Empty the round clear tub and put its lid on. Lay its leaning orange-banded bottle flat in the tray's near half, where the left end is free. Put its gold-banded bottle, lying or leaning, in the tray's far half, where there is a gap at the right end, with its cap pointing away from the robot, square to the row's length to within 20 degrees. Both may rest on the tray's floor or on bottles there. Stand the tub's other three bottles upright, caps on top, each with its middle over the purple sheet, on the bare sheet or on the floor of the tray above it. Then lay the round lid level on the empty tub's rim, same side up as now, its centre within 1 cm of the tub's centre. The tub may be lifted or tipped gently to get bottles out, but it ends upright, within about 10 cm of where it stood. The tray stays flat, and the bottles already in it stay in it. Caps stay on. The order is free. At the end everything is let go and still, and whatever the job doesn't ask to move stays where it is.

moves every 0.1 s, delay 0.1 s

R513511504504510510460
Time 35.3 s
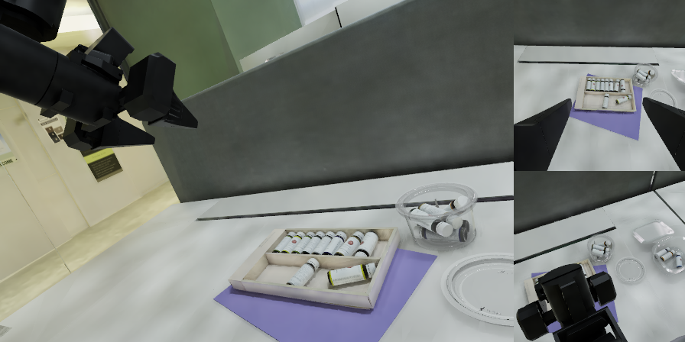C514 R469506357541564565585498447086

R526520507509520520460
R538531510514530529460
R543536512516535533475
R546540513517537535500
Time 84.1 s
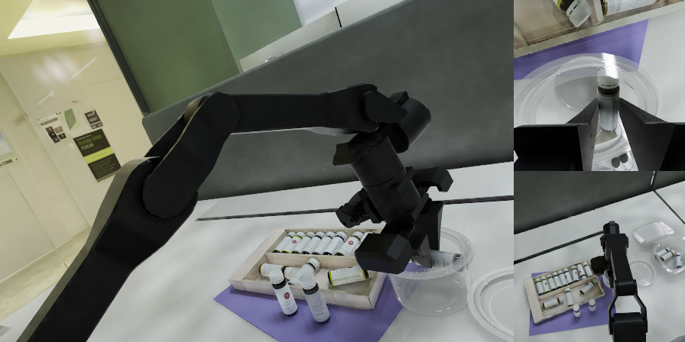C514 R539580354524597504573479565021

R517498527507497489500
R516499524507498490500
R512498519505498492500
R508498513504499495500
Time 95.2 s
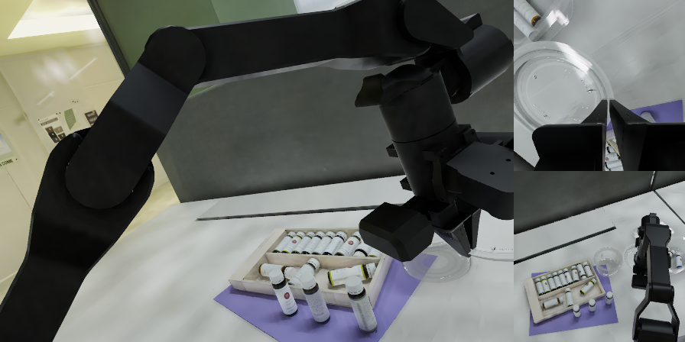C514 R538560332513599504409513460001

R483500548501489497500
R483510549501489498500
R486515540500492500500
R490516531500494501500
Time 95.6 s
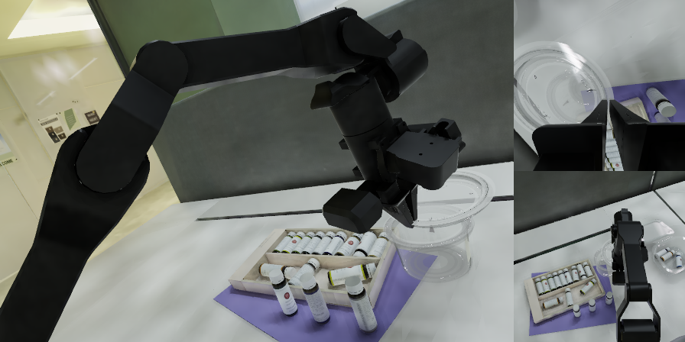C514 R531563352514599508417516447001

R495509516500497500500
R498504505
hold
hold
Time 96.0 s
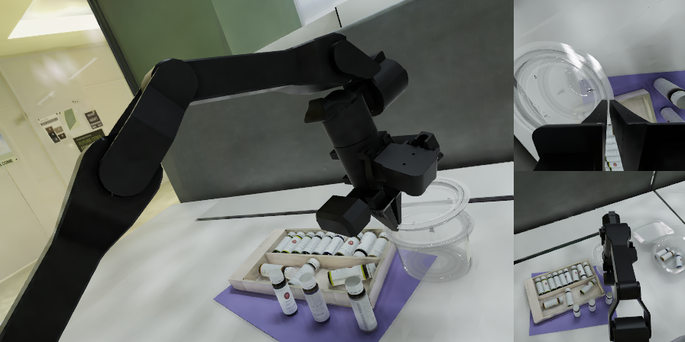C514 R530564355514599508418516445001

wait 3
R500504500
R500509500499500501500
R500512501
R501511501499500502500
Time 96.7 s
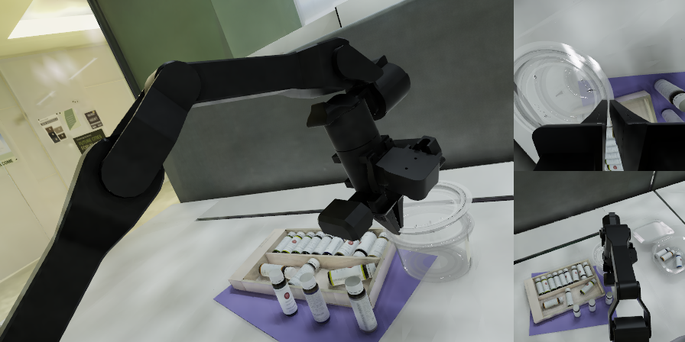C514 R530567355514599507418515445001

R501508501
R501505500
R500502501500500500522
R499501500500500500522
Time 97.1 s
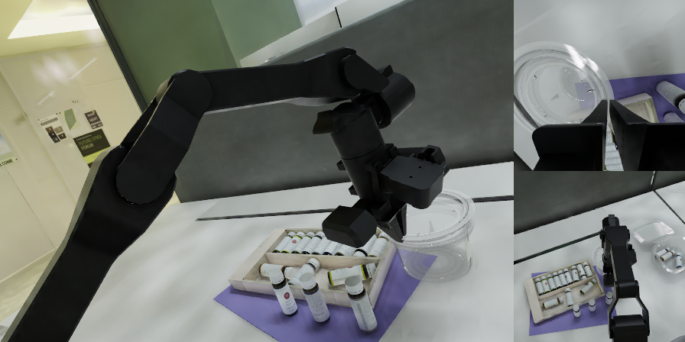C514 R530570355512599506418514445018

R500500500500500500514
hold
hold
hold
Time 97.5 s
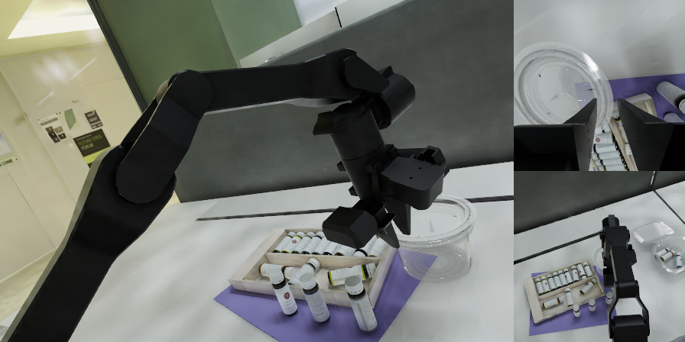C514 R530570355512599506418514445024

hold
R500495500
R499490499501500499500
R498481498502500498500
R496476497502500498500
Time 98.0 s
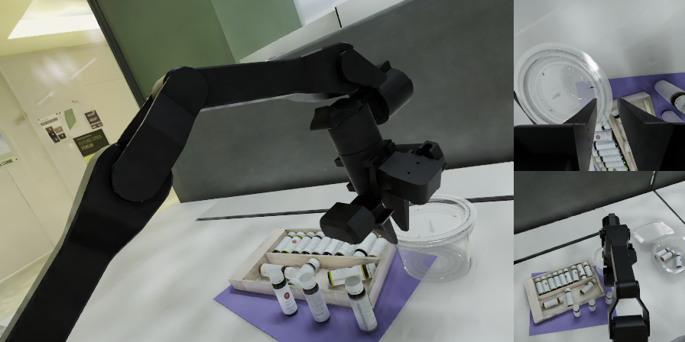C514 R529565355514599508418516445024

R492472494
R488472492
R483474489499500501500
R480476486
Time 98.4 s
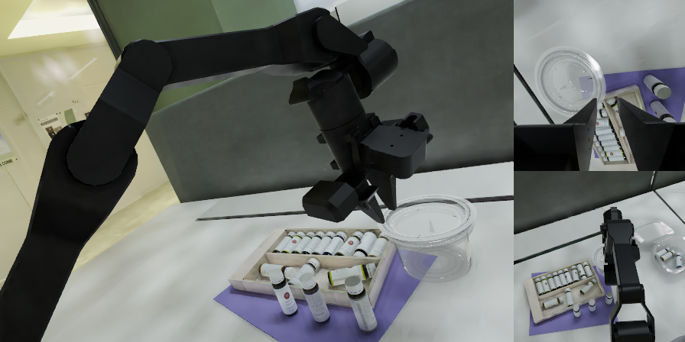C514 R524553351514599508418516445024

R481482488498500502500
R484486490
R491492494
R497498498
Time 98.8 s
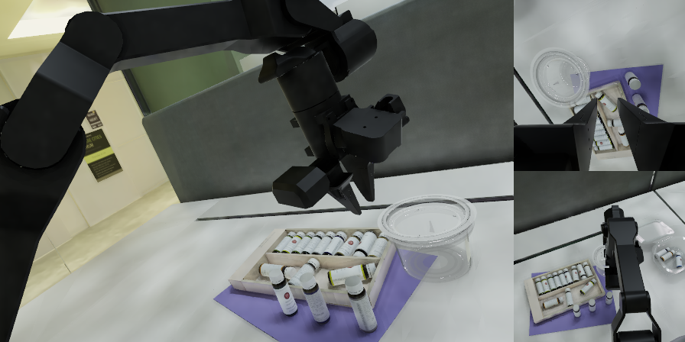C514 R519548348512599507418514445024

hold
hold
hold
hold
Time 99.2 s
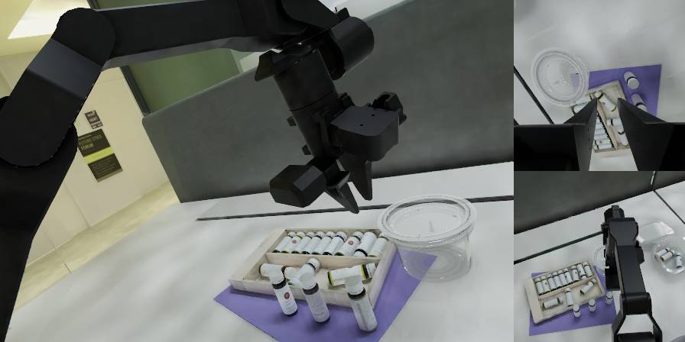C514 R519548348513599507418514445024

hold
hold
hold
hold
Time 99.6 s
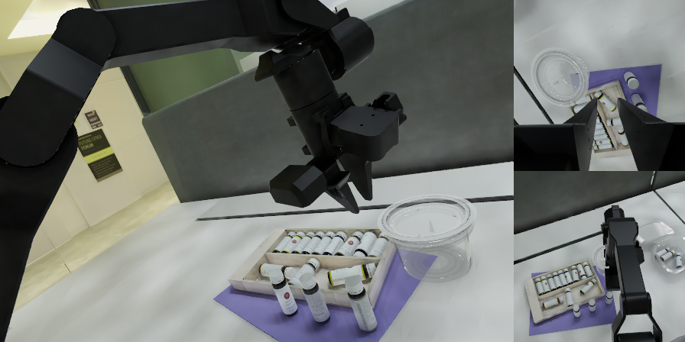C514 R519548348513599507418514445024

hold
hold
hold
hold
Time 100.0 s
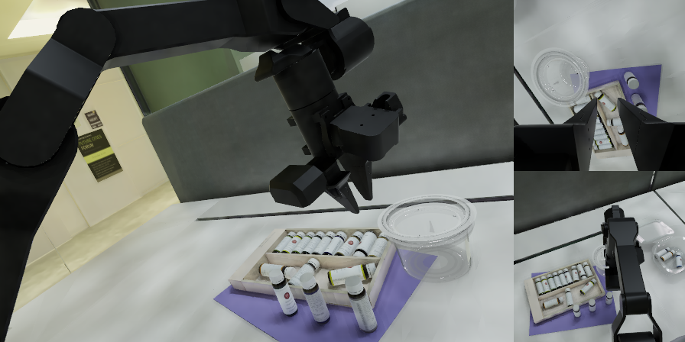C514 R519548348513599507418514445024

done
